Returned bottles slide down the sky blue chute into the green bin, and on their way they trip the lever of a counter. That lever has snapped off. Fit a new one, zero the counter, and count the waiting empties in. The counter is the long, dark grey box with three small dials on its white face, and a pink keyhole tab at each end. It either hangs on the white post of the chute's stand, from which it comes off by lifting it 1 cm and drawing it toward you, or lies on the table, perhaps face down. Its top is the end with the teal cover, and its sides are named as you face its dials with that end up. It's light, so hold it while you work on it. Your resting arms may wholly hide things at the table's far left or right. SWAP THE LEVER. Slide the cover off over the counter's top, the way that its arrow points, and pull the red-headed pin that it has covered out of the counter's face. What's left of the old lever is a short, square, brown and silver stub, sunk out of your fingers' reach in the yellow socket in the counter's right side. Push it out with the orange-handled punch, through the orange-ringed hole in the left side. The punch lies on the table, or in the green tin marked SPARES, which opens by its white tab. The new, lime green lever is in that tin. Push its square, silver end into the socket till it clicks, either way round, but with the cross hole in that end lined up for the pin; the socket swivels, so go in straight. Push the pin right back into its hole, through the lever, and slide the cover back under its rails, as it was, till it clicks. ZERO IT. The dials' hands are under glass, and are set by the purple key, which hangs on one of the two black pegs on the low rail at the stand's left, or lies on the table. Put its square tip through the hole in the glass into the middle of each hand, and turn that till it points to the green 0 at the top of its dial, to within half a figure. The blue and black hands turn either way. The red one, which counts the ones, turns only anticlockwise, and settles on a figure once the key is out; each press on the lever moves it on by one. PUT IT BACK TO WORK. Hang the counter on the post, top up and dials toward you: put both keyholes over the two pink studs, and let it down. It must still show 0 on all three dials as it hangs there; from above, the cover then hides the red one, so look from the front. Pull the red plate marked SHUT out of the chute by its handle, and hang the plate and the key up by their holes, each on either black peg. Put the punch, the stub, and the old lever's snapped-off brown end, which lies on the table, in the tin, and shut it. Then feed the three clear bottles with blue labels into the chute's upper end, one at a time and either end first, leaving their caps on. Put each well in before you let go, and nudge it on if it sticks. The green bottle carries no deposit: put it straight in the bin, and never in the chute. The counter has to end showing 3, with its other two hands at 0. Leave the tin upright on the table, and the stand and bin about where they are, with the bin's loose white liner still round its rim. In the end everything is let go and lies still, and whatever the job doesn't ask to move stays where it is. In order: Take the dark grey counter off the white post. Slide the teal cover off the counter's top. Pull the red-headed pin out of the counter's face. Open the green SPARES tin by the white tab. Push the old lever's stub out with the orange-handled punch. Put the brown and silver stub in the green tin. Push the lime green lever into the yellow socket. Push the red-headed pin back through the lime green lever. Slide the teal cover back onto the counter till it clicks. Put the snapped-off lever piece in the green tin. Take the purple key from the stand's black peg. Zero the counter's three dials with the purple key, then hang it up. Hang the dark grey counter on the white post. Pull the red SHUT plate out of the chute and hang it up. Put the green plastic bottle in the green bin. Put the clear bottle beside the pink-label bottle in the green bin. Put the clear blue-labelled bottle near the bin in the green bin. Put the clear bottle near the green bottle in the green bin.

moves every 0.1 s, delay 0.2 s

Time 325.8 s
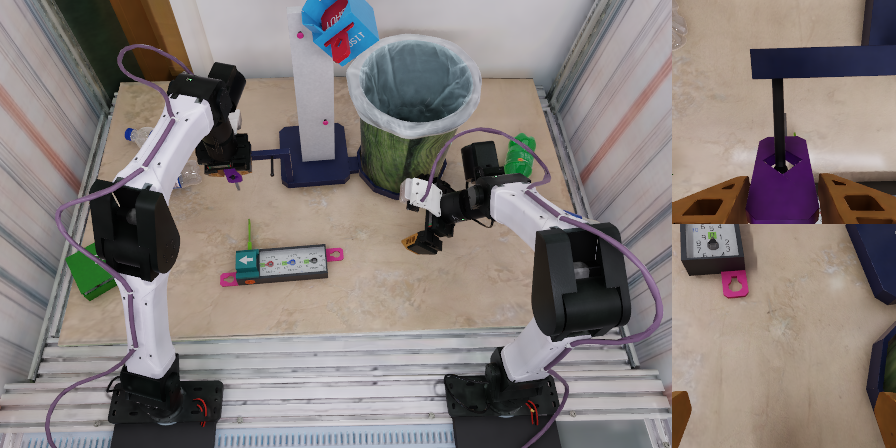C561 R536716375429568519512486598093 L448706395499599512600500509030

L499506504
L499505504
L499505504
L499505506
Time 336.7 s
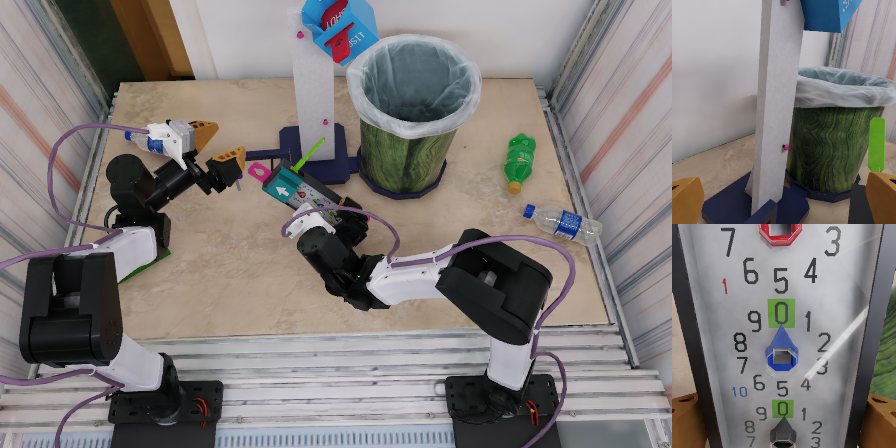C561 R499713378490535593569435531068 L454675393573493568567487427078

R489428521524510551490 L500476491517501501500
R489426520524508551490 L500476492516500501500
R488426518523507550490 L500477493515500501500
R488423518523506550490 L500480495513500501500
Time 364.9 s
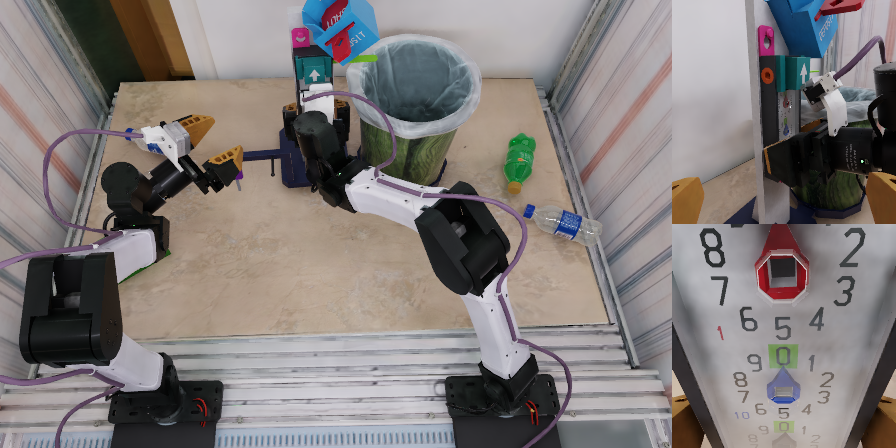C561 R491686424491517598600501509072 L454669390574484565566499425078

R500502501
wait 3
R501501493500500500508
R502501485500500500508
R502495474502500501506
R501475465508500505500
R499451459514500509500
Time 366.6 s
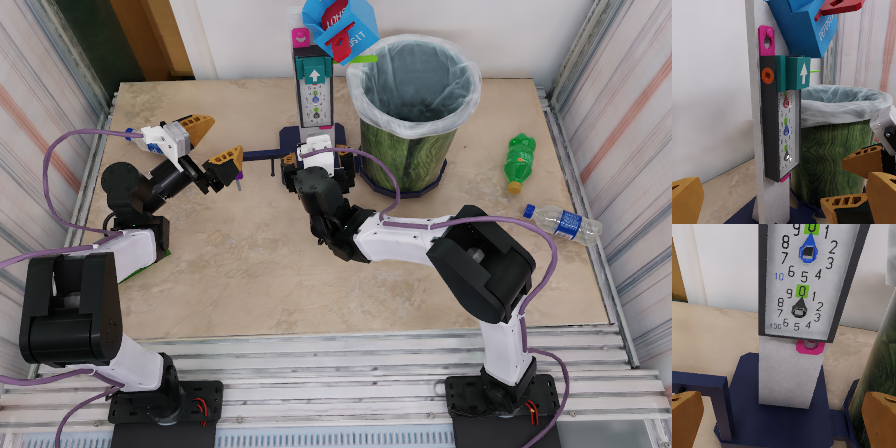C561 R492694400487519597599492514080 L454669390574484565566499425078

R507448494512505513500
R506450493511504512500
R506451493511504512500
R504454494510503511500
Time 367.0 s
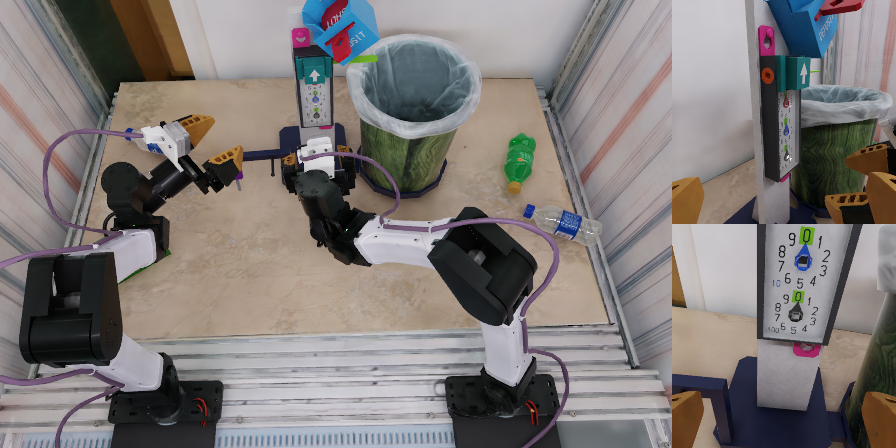C561 R492692399489517598599492513080 L454669390574484565566499425078

R503464496508502509500
R502479498505501506500
R500493500502500503500
hold
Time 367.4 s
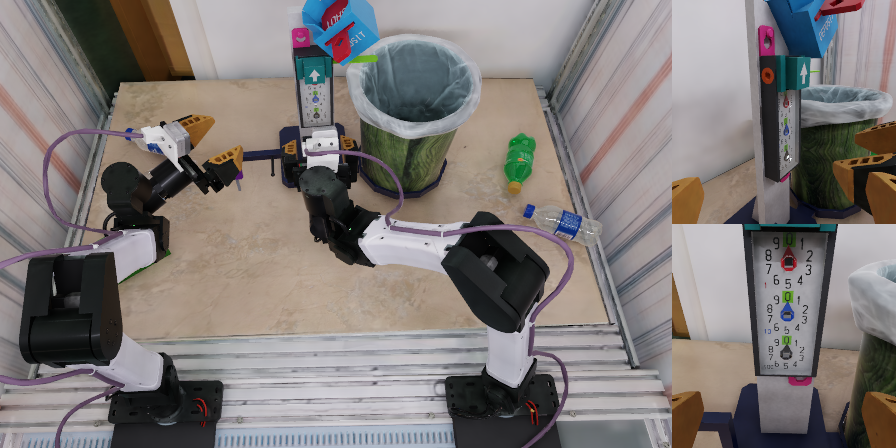C561 R494681398491508599600500509080 L454669390574484565566499425078

R498502500
R498503500
R498503500
R498503500
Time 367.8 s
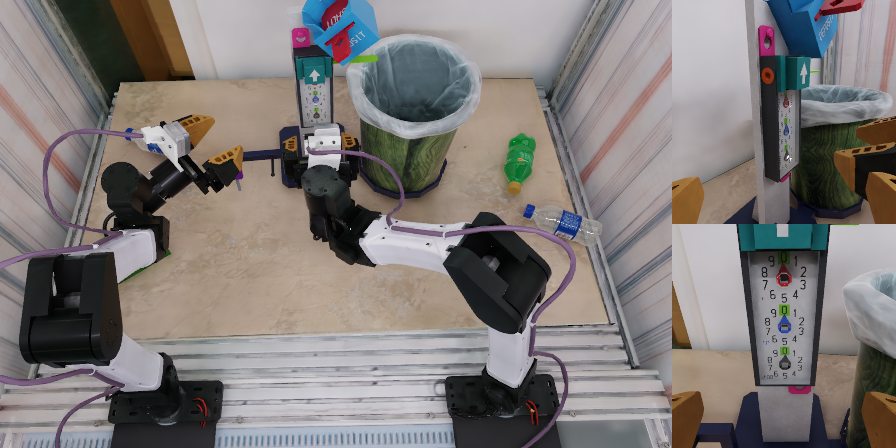C561 R494679398491506599600502509080 L454669390574484565566499425078

R498503500
R499503500
R499503500
R499503500
R499503500
R512503492494499493500 L501489512502492496500
R526502485488499487500 L503478524503484493500
R548488480486501486490 L513462534505478488493
R563472481486503488490 L523449541507475484493
R575470490487506491489 L526447540505474481487
R581479498486508492494 L524454539502472480491
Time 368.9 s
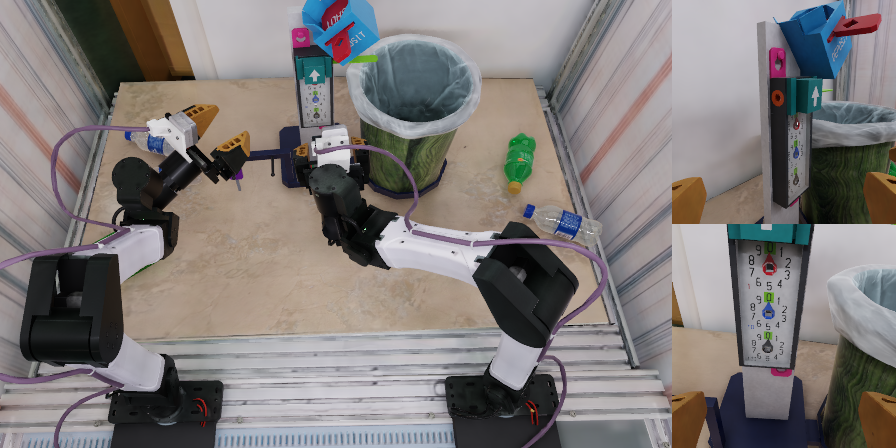C561 R501676393491514599599493510074 L458661394567476570572498431074

R581493503484509493492 L521462533498472478489
R578498505483509494495 L520465528496472478493
R577497505483510497493 L520471521494472477491
R577492504485510499495 L519475516492472477494
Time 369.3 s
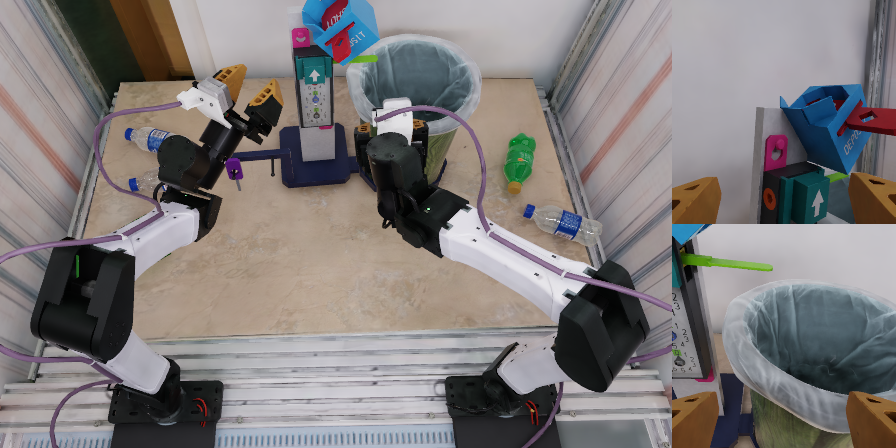C561 R528665393503523597599489500062 L472643401547459578582488444059

R577493503484511502493 L519485511489472477493
R577498502483511503495 L520492507487472478500
R575507502481512504494 L520503502484472479500
R573516501480513505500 L522512498482472481500
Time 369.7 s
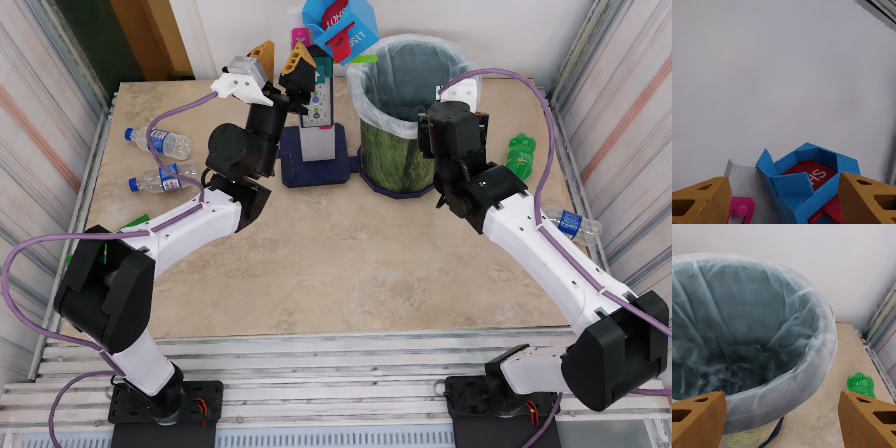C561 R555663396517537591598486487054 L483630402520452585585466460049

R566532503477512506500 L523522494480474484500
R560547507474512507500 L525529491479476488500
R550563511472510508500 L523533491480480492500
R543568512472509509500 L522533492482483496500
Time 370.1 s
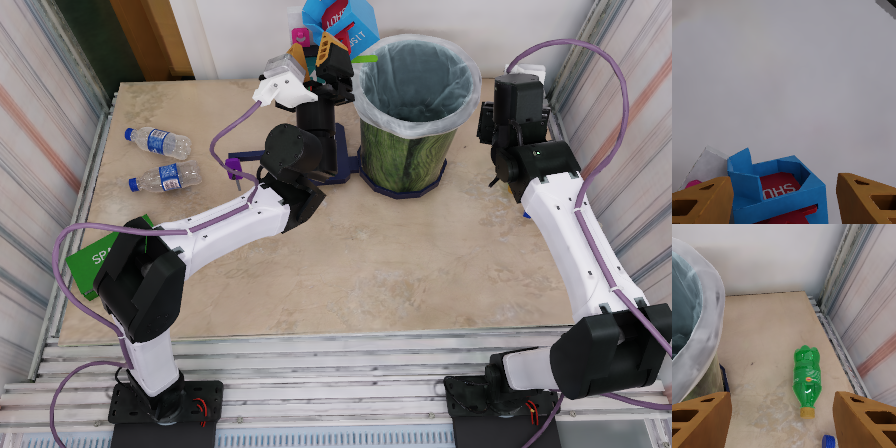C561 R581666397531552580595487472050 L494627399492460591580443482048

R531574510473507510500 L520529496485488500500
R524577508473506510500 L519525500488492503500
R515579504473504510500 L515520507490494504500
R510578502474503510500 L511518513492495505500
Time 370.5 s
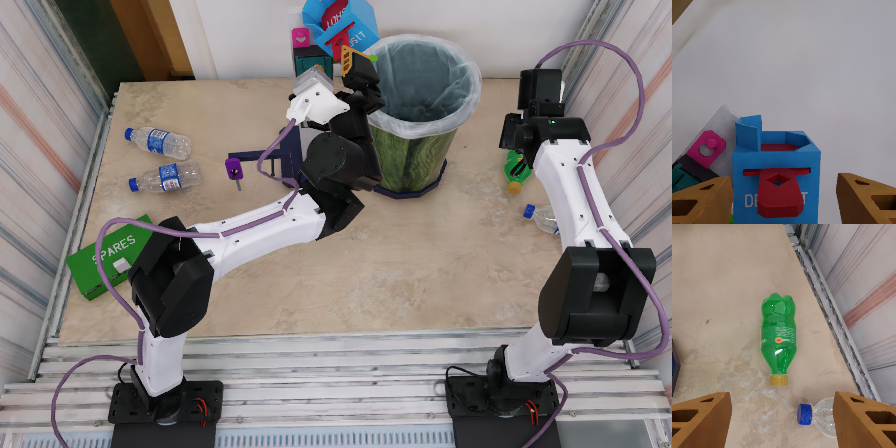C561 R595687401534574558593484467050 L500632395476472593574432499048

R507568499478503508500 L510517512493497506500
R506559498481503507500 L510517509494498507500
R507543499487503505500 L510516506494499506500
R507532501491503504500 L510515506495500506500
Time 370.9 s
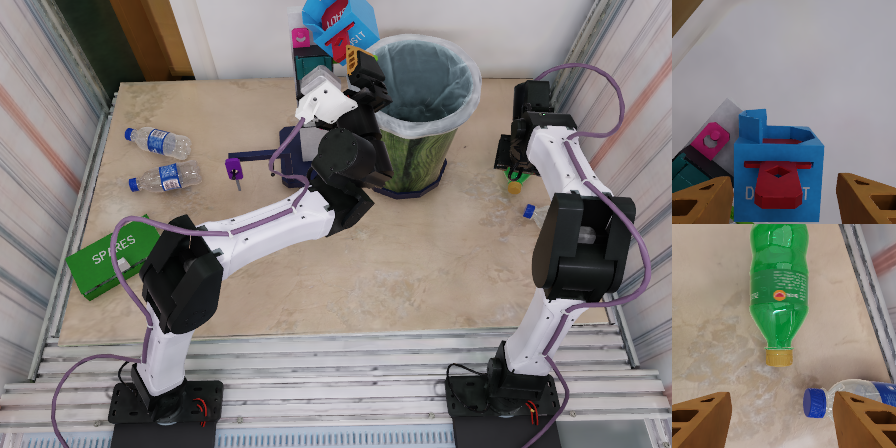C561 R598712402529589536593483469050 L501633396472476593573431504048

R506519501495503502500 L510514506495500506500
R505511501497502502500 L509514506495500505500
R505506502498502501500 L508512505496500504500
R505506502498502501500 L506509503497500503500
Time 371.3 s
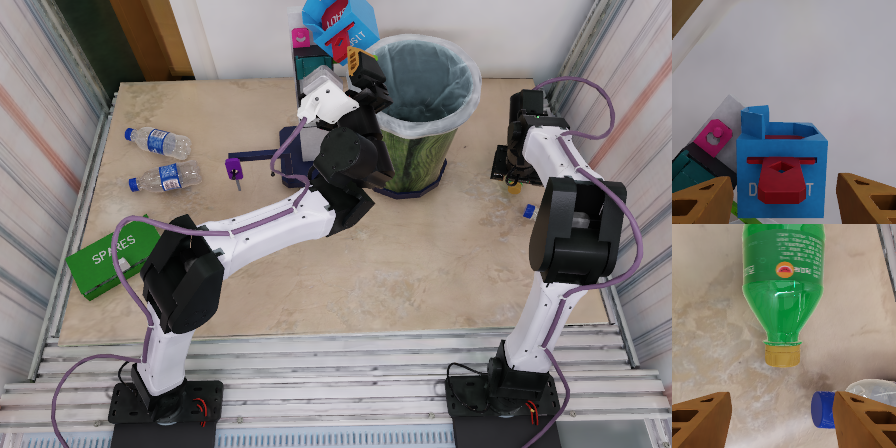C561 R599720402526592529594483470050 L502634397472477593574433505048

R505506502498502501500 L503504501
R505506502498502501500
R504505501498502501500 L499498499
R502505499 L499498499
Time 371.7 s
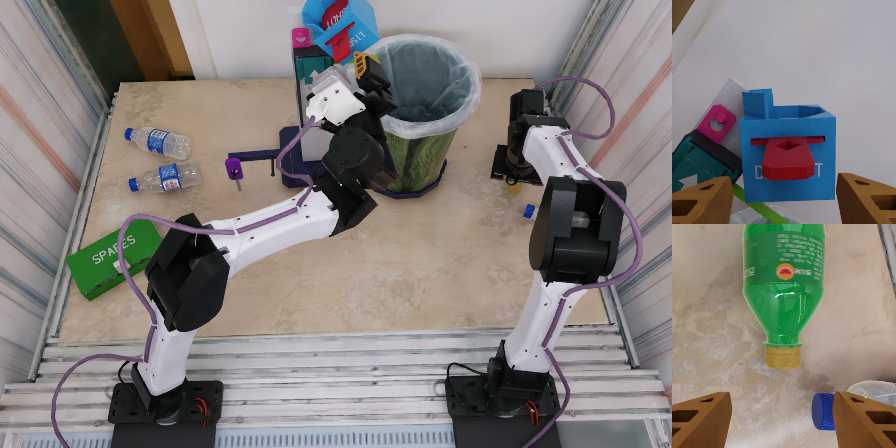C561 R599721403526592529594483470050 L504637398473479594577437508048

R501503497 L499498499
R500502497 L499498500
R500501497 L499498499
R500501498 L499498499
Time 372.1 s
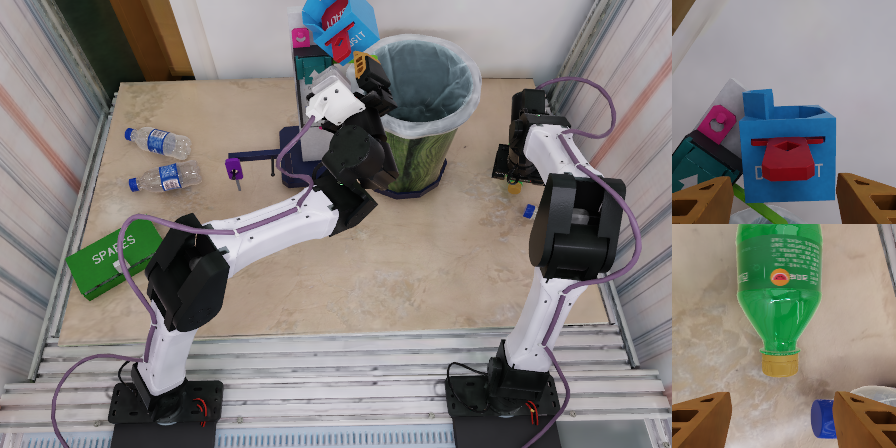C561 R600722403526592528593483468050 L504637398473479594577437508048

hold
hold
hold
hold
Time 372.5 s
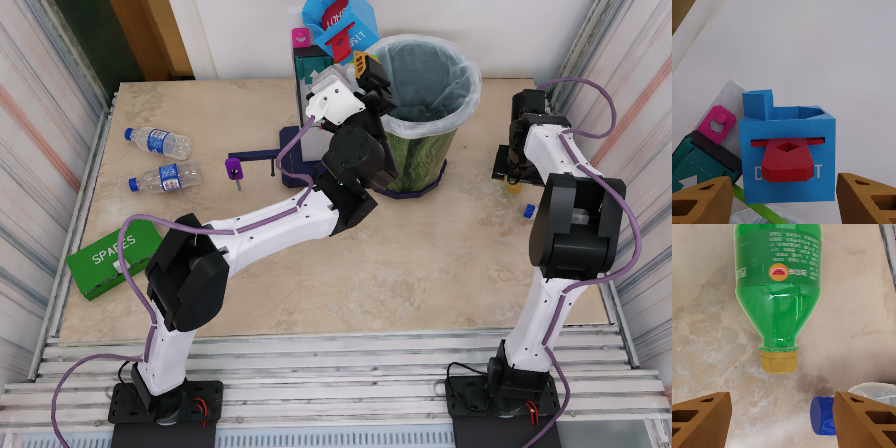C561 R600722403526593527593483468050 L504637398473479594577437508048

hold
R501505502499501500500 L499499504
R502511504498502501500 L498498507
R503516506498503501500 L499498510
R504518505497503501500 L500500514
R504517505498503501500 L501504517
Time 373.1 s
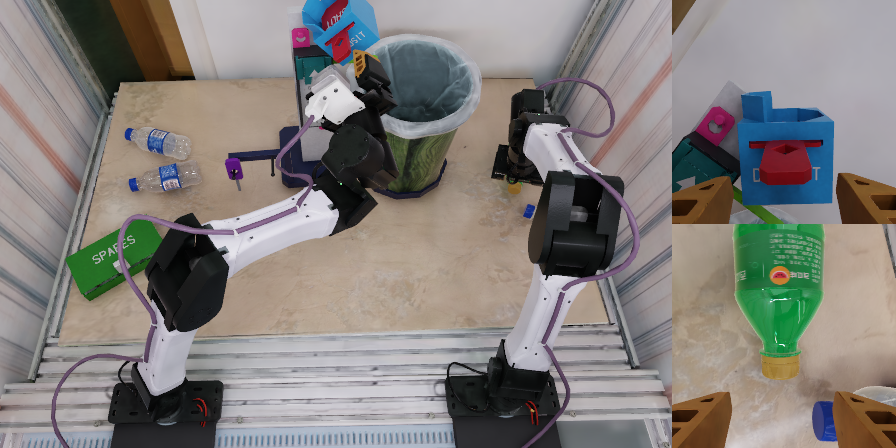C561 R600724404526593525593483468050 L503636398473479594576435507048

R504515506 L502507519498501503500
R502510504 L505507515498502504500
R502509505 L506506514498502505500
R502508506 L507505513499503505500
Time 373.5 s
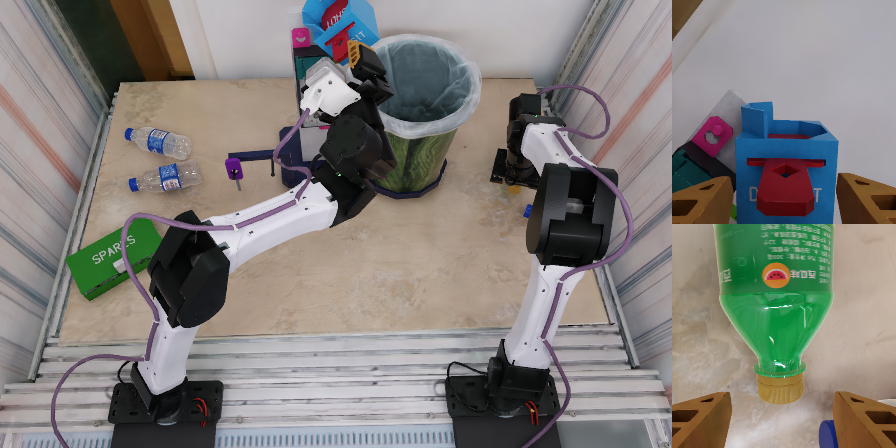C561 R601730404525594521592483466050 L502635401470479593573432508048

R502509507 L507505513499503505500
R502509506 L506506512499503505500
R502510505 L506505510499503505500
R502511505 L507505508499503504500
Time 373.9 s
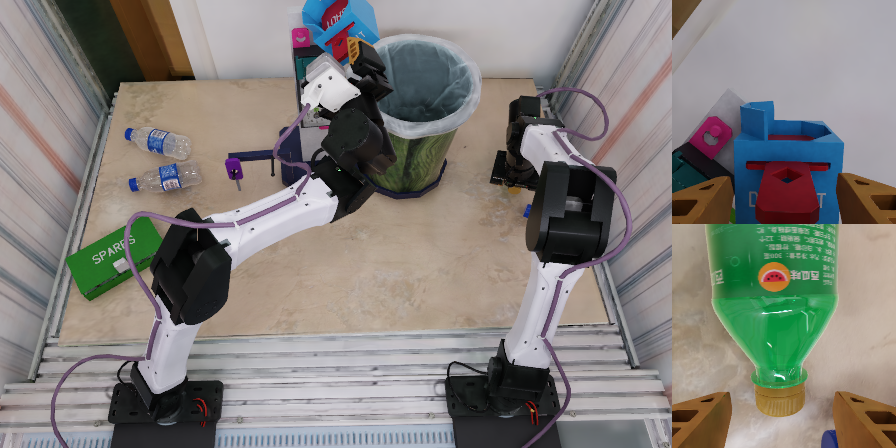C561 R602732405525595521592483465050 L502635404470479593573433509048

R502512504 L507504507499503504500
R502512503 L507504507499503504500
R501510502 L507505507499503505500
R500508501 L506504506499502504500
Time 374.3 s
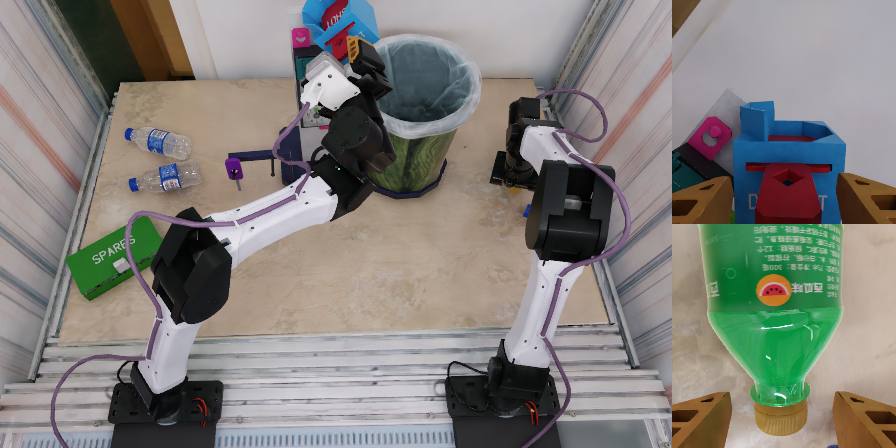C561 R602734406525594521592483465050 L502635404470479593573433509048

R500507500 L504503504499502503500
R500507499 L502501501
R499507499
R499507499 L499498499
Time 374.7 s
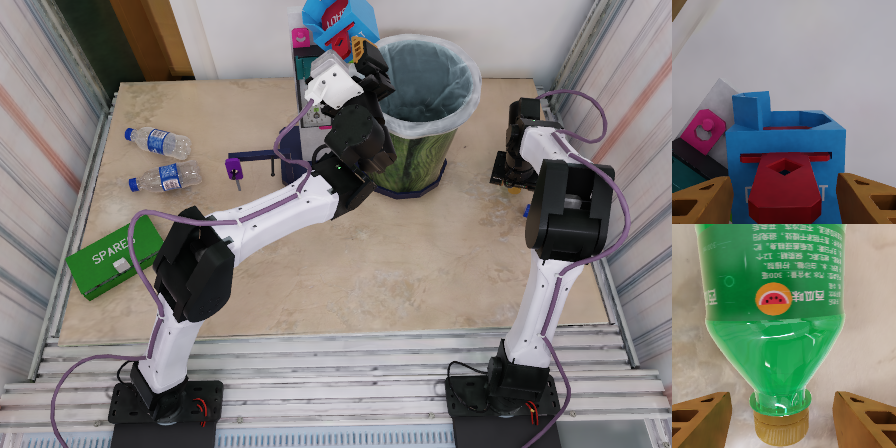C561 R603734407526594522592483465050 L503637406473480594576436508048

R499506498 L498498499
R499504499 L498498499
R500502500 L498498499
L498498499
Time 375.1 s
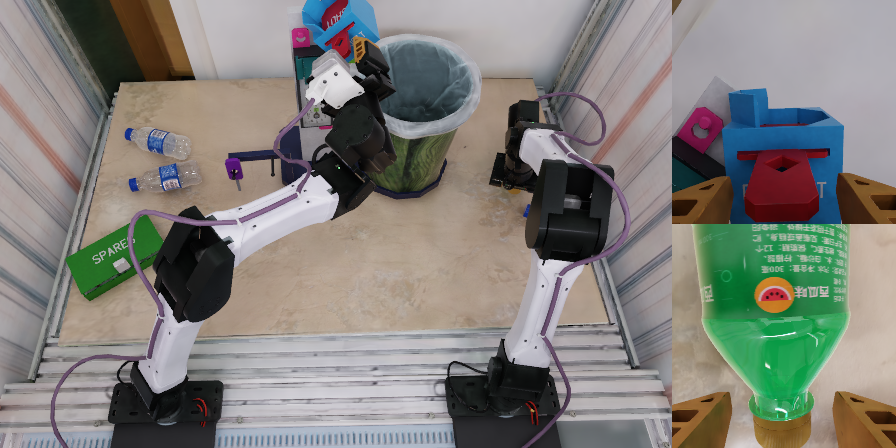C561 R603735406526594522592483465050 L504637406474480594577436507048

L498498499
L498498499
L498498499
L498498499
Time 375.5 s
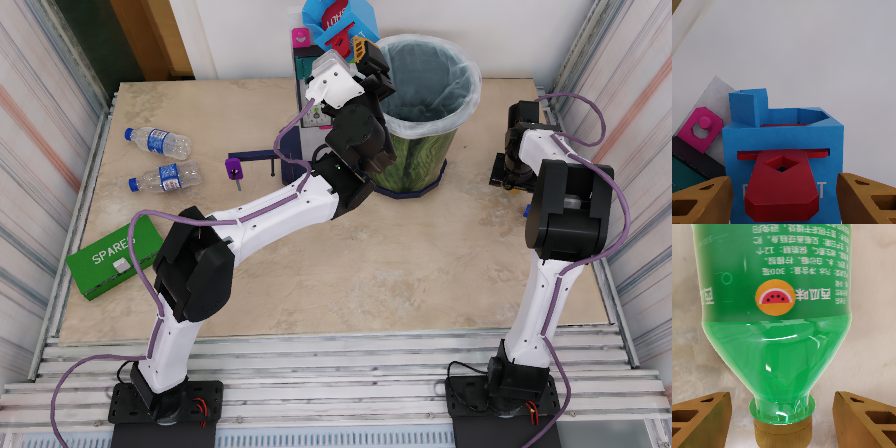C561 R603736407526594523592484465050 L504637406474480594577436507048

L498498499
R500501499499500500494 L498498499500499499494
R499500499499500500494 L498499499500499499494
R499500499499500500488 L498499499500499499488
R500499499499500500488 L498499499500499500488
R500499499500500500488 L498499499500499500488
R500499499500500500488 L498499499500499499488
